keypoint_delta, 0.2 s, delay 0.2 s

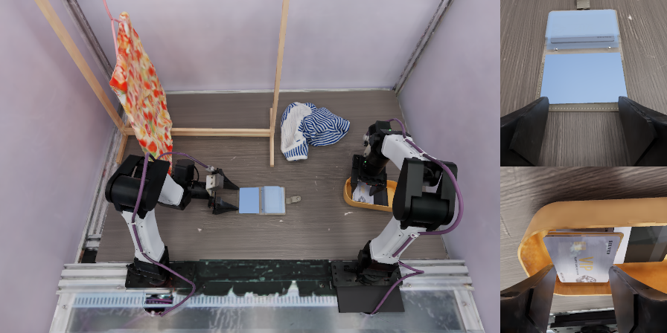R 354 920 434, 1 100 3, 98 0 -21, 53. L -68 939 418, 98 19 0, 0 0 -100, 71. Camera 968, -2 87 50, 100 2 0

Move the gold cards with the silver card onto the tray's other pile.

R501518498513502488491500493 L500500500500500504500500495
